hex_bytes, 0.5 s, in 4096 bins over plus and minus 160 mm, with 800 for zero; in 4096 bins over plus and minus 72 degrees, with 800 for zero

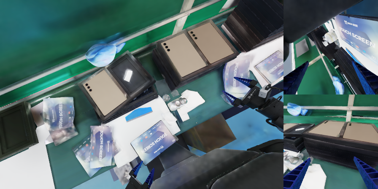R 469 623 191, -69 26 68, 70 0 71, 103. L 31 721 -231, 57 29 77, -53 84 8, 103. Camera 866, 0 98 22, 100 0 0

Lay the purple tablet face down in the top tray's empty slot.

8008008008008008000008BE93C62375C719503000
